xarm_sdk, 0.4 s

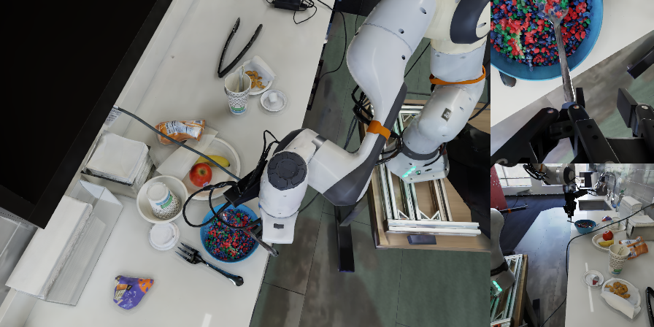R 477 329 145, 2 1 -100, -74 -67 -2, 38. Camera 530 584 1027, 3 -44 -90, -100 -4 -1
arm.set_servo_cartesian([476.9, 328.5, 144.8, -178.8, 0.0, -47.9])
arm.set_gripper_position(369)

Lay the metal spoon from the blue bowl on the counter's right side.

arm.set_servo_cartesian([488.0, 368.6, 153.5, -180.0, 0.4, -38.1])
arm.set_gripper_position(367)
